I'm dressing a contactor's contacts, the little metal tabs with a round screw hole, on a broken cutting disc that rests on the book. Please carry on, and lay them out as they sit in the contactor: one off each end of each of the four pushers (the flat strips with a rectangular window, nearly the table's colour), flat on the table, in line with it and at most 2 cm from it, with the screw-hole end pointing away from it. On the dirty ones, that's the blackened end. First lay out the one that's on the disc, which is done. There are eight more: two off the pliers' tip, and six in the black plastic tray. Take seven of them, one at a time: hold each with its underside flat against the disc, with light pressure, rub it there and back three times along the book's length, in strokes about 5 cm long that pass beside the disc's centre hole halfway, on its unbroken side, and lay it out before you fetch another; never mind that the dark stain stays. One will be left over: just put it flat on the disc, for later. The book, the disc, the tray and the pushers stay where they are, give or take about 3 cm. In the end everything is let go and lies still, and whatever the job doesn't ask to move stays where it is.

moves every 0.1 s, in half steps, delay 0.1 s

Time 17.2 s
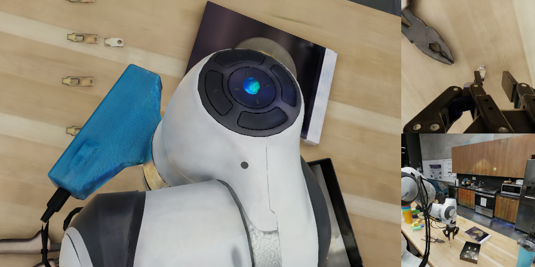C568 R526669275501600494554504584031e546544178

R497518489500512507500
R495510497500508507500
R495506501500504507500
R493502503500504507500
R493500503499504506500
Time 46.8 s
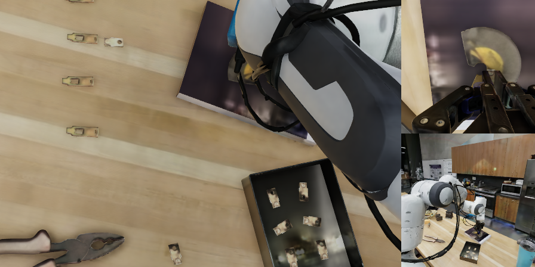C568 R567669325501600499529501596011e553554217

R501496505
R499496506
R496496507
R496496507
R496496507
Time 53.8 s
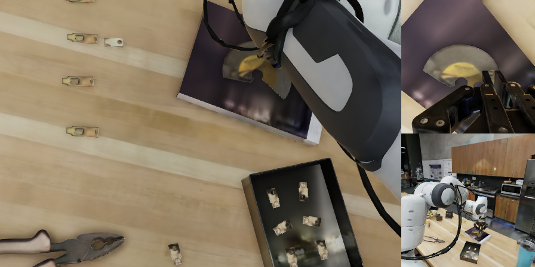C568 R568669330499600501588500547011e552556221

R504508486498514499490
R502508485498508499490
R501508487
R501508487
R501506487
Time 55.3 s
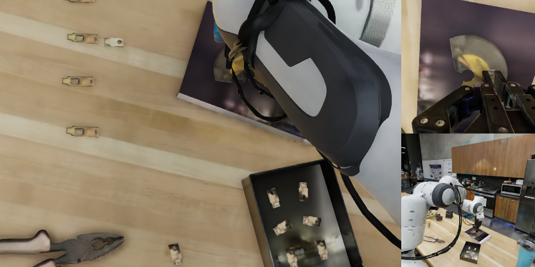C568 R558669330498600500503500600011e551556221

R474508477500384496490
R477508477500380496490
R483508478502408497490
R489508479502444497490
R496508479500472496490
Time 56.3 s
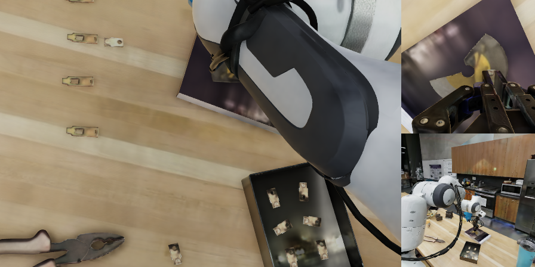C568 R554669330498600500433499574011e551556220

R495508481500458496490
R491506483500424496490
R490506482500412496490
R492506482500414496490
R511506481500450496490
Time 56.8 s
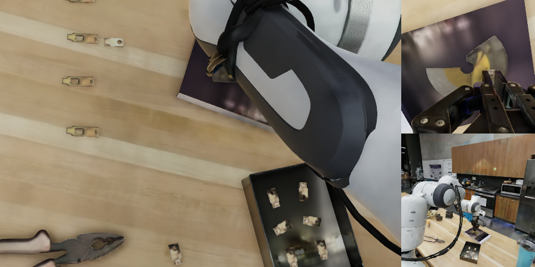C568 R552669330498600500414499551011e551556220

R529506482500482496490
R543506482500542496490
R552506482500590496490
R558506481499626497490
R554506479499640497490
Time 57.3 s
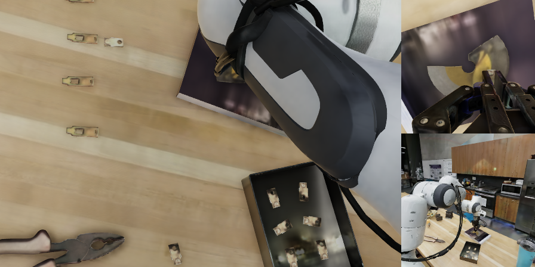C568 R556669330499600500422499562011e552556220

R546506478499646497490
R538506476498648499490
R536506475498650499490
R537506473498650499490
R540506472498652499490
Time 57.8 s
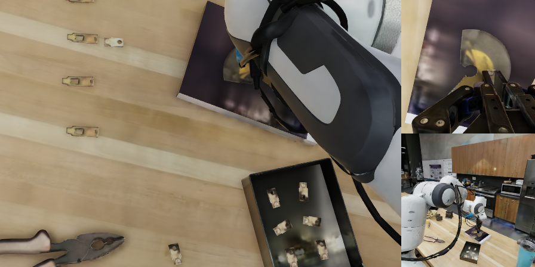C568 R564670329500600500516500599011e552556220

R538506471497652501490
R532506473499652502490
R530506473497652501490
R517506475497606501490
R508506479497560501490
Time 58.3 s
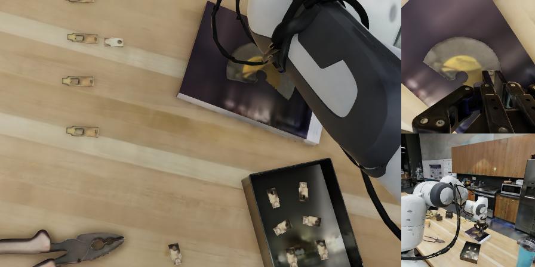C568 R570670328500600501586500550011e552556220

R501506479497524501490
R498506480497510501490
R497506482
R497506482
R497506482
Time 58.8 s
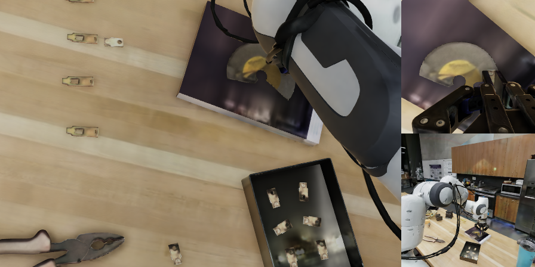C568 R571670328500600501594500535011e551556220

R497506482
R488506486497454501490
R477506491497406501490
R467506492497366501490
R457506493497348501490
R451506492498340499490
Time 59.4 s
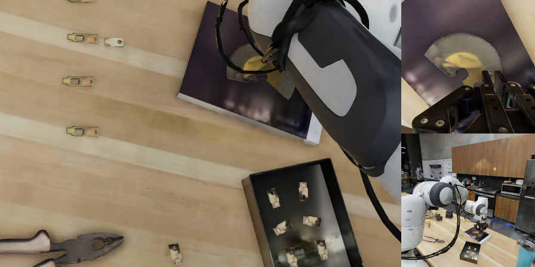C568 R569670328499600501570500571011e551556220

R449506493499338497490
R452506490499336497490
R455506490499336497490
R462506489500336496490
R468506488500334496490
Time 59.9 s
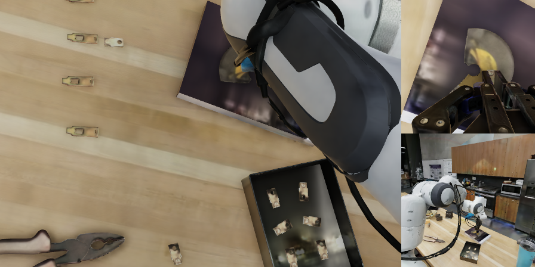C568 R561670329498600500476500597011e551556220

R472506488500334496490
R477506488502334497490
R494506487500432496490
R511506486500530496490
R522506487499598495490
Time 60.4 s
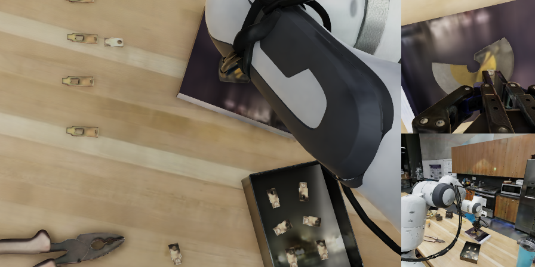C568 R556670329498600499414498550011e552556220

R522506487499592495490
R527506486499610495490
R531506486499622495490
R529506487499602497490
R531506486499614497490
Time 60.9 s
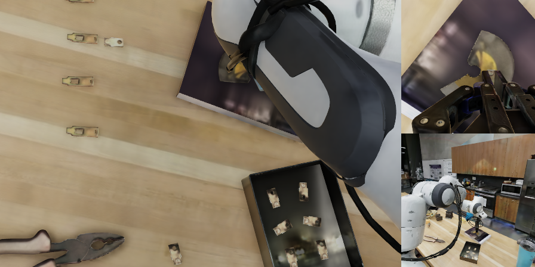C568 R560670329499600500472500596011e552555220

R537506485498630499490
R544506484498648499490
R534506485498612499490
R534506485498618499490
R531506486499632502490
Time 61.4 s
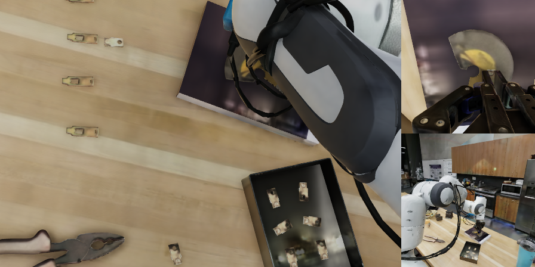C568 R567670328500600500547500588011e551555220

R531506486499654502490
R530506488497664501490
R509506489497568501490
R488506493497468501490
R469506493497392501490
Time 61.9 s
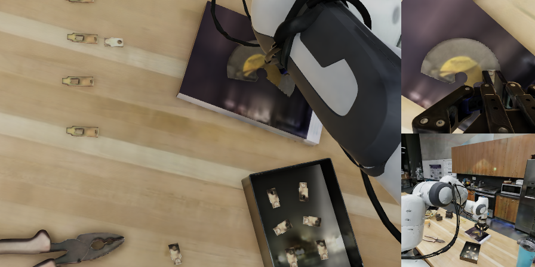C568 R571670327500600501592500539011e551556220

R461506495497358501490
R464506495498386499490
R460506493498376499490
R457506493499362497490
R456506492499344497490
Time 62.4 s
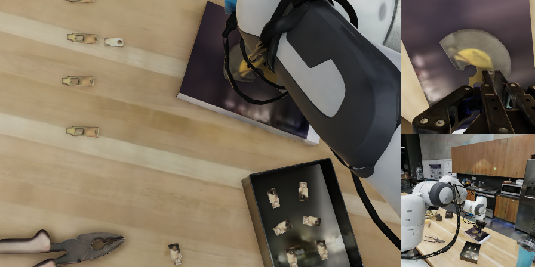C568 R566670328499600501543500590011e550556220

R466506491499380497490
R468506491500374496490
R473506491500366496490
R478506489500390496490
R478506489500380496490
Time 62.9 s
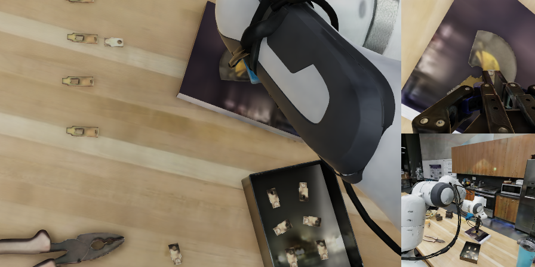C568 R559670329498600500456499590011e551555220

R481506489500370496490
R484506488500390496490
R484506488500378496490
R500506488500462496490
R513506487500538496490
